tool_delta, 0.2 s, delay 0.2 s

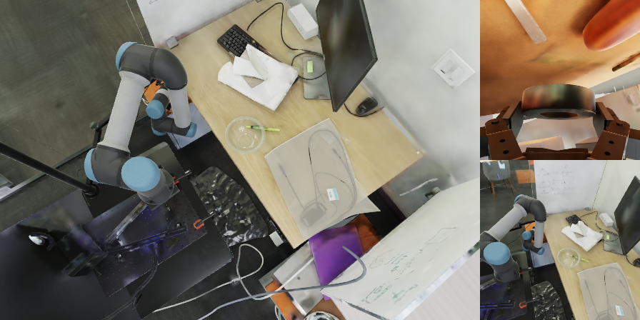R -346 1393 892, 16 46 87, -92 -25 30, 60. Camera 1309, 0 95 31, 100 0 0

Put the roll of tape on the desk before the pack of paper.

R504496466504515504460
